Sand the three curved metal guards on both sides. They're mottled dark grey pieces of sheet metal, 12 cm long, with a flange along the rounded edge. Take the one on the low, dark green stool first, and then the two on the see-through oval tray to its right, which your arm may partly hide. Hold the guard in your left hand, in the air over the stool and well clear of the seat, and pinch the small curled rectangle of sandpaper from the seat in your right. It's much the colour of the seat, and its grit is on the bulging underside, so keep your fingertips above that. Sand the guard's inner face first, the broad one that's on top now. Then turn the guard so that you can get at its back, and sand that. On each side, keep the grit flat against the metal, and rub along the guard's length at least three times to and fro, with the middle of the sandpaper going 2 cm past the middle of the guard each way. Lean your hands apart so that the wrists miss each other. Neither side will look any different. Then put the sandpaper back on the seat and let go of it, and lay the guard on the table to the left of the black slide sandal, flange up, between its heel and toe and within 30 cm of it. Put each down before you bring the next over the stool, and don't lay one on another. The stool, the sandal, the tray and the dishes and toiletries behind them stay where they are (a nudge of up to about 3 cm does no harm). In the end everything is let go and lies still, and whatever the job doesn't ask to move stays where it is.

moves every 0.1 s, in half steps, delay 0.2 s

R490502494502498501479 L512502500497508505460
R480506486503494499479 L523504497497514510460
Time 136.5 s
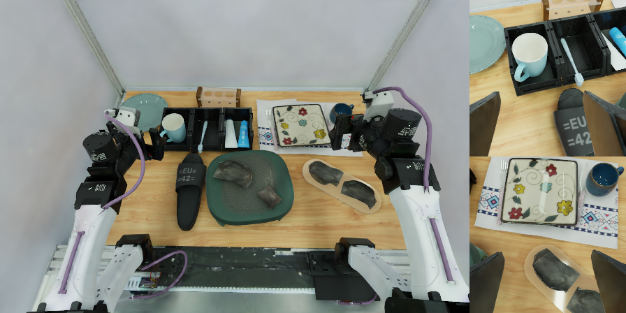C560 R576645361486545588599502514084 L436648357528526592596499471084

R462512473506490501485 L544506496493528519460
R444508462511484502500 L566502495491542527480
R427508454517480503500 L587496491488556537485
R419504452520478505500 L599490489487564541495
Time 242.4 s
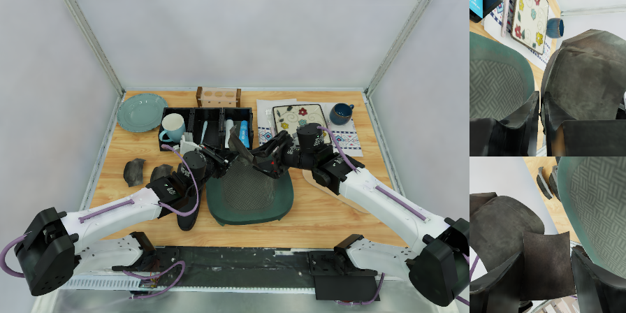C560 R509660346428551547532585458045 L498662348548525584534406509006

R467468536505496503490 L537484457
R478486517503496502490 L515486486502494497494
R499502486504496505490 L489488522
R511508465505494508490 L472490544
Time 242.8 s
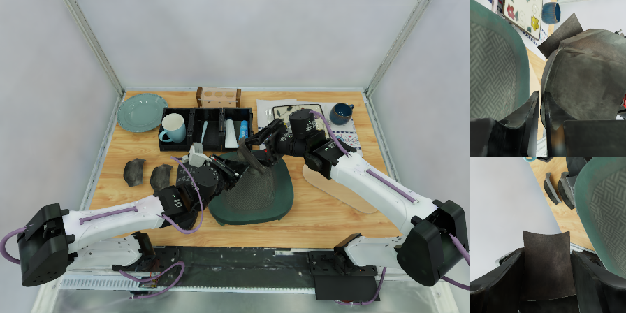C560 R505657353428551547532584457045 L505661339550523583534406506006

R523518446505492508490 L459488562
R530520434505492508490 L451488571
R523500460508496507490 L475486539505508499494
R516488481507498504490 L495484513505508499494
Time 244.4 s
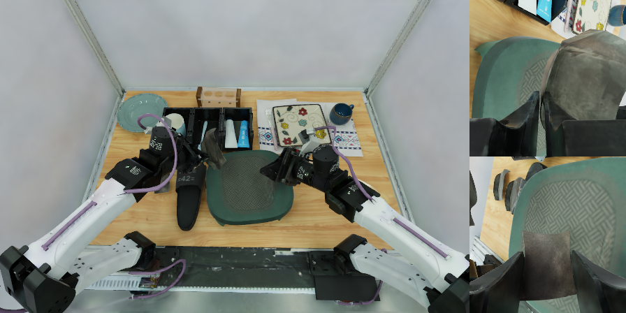C560 R519666338431540561566569530045 L473660345540558570569430518006

R515510479593476453490 L395536442462536564494
R516516477593478453490 L395532442463536562494
R516528484583482458490 L394530444464536560494
R513538489573486464490 L390530446466534561494
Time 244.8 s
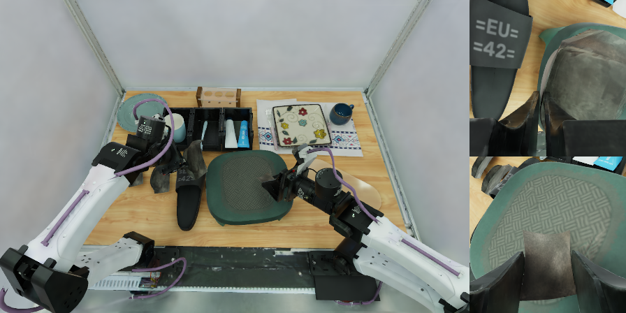C560 R520669331428530563570534563045 L458664340528579555588457518006

R510536503553494478490 L396526452468532558494
R506532510538498487490 L403522459471528553494
R505514515524502498490 L422512468477524542494
R502502513517502503490 L436506474484518535494
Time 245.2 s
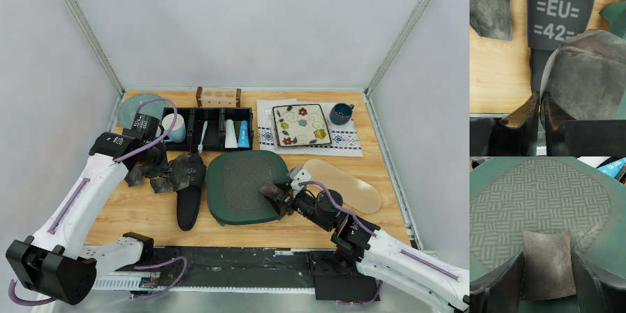C560 R522677327427524564566502575045 L444669335511592538598484510006

R499492509513502505490 L457498482488514523494
R500492507511502504490 L473496486492508514494
R500494507508502502490 L481496489495506509494
R500498504508502502490 L486494492494504506494
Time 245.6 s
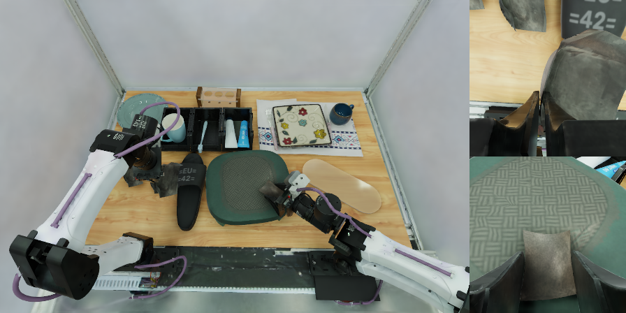C560 R522679328427521565566497575045 L437671332501595532600498503006

R501498503506500501490 L488494493494502506494
R501498503506500501490 L488494493495502504494
L490494494
L493494496
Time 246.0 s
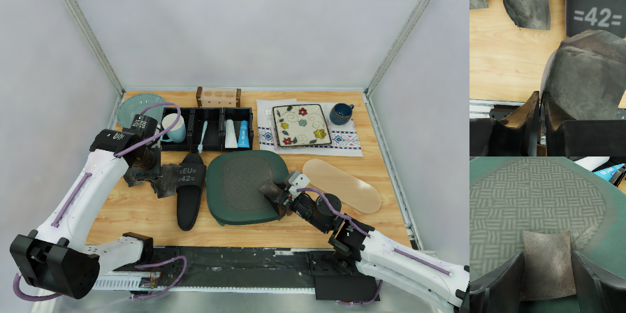C560 R522679328427520566567496575045 L436671332499595530600500501006

L497496498
hold
hold
hold
